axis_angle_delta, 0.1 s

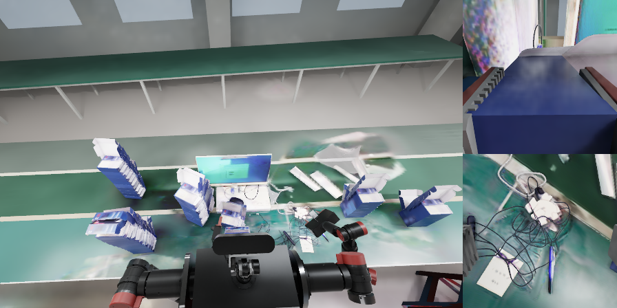R 316 -411 325, 59 -1 -81, 46 -81 35, 70. L 415 114 86, 98 -19 -7, 7 -2 100, 38. Camera -94 25 1356, 66 0 -75, -3 -100 -3

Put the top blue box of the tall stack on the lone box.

right position: 0.0 0.0 0.0
left position: -0.1 -0.1 -0.5; rotation: -0.60 0.67 -0.45 0.2; gripper: 3.2
